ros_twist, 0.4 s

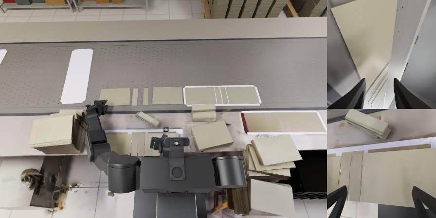R 267 71 139, 59 24 -77, 0 -96 -29, 90. L 582 460 68, 80 -31 -52, 55 2 83, 38. Camera -159 43 1249, 50 0 -86, 0 -100 -1

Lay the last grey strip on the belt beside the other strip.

right_twist: {linear: {x: 0.004, y: 0.000, z: 0.001}, angular: {x: -0.01, y: -0.02, z: 0.01}}
right_gripper: {position: 0.090}
left_twist: {linear: {x: 0.002, y: 0.001, z: 0.052}, angular: {x: 0.00, y: -0.01, z: 0.01}}
left_gripper: {position: 0.050}
